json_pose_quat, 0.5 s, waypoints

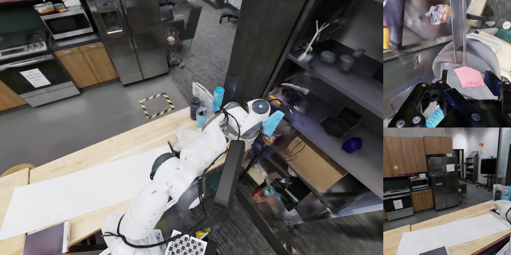R 70 -870 315, 12 -47 -87, -19 85 -49, 60. Camera -149 -203 1116, 45 -35 -82, -62 -78 0
{"arm": {"position": [0.070, -0.870, 0.315], "rotation": [0.033, -0.107, 0.962, -0.250], "gripper": 0.060}}

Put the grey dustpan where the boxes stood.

{"arm": {"position": [0.033, -0.889, 0.300], "rotation": [0.039, -0.144, 0.956, -0.254]}}
